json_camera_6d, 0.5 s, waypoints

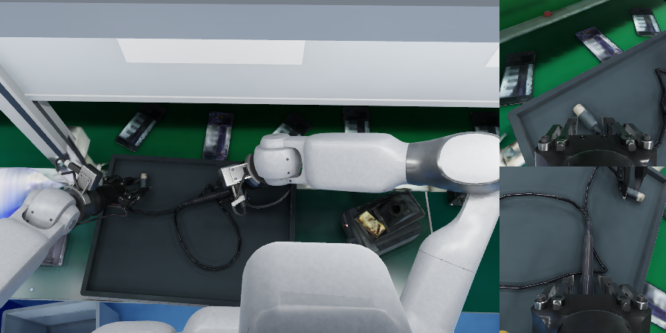R -76 70 1118, -44 29 85, -33 -93 15, 37. L -276 47 1136, 40 -15 90, 80 54 -27, 35. Camera 1110, -2 -43 -90
{"right": {"position": [-0.076, 0.070, 1.118], "rotation": [-0.833, 0.218, -0.508, -0.333, -0.932, 0.146], "gripper": 0.037}, "left": {"position": [-0.276, 0.047, 1.136], "rotation": [0.448, -0.829, -0.333, 0.800, 0.539, -0.265], "gripper": 0.035}}

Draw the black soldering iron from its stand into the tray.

{"right": {"position": [-0.044, 0.064, 1.065], "rotation": [-0.833, 0.218, -0.508, -0.334, -0.931, 0.148], "gripper": 0.038}, "left": {"position": [-0.295, 0.053, 1.089], "rotation": [0.447, -0.829, -0.337, 0.801, 0.539, -0.262], "gripper": 0.036}}
